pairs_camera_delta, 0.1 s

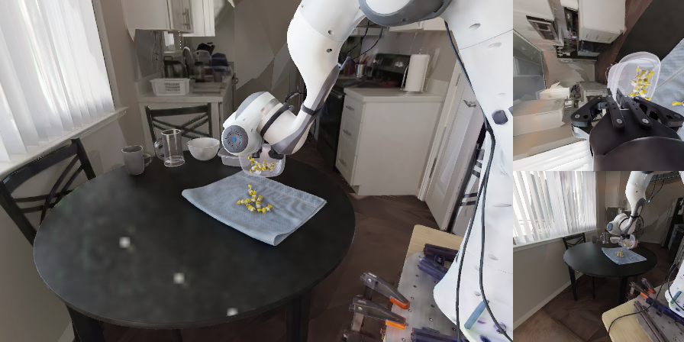R 15 -117 1000, 20 -13 97, -2 99 13, 16. Camera 509, 0 -91 -41

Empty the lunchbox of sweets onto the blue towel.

position x=+40 y=+24 z=-50 rotation rx=+7.2 ry=+5.1 rz=+1.9 grip=-16
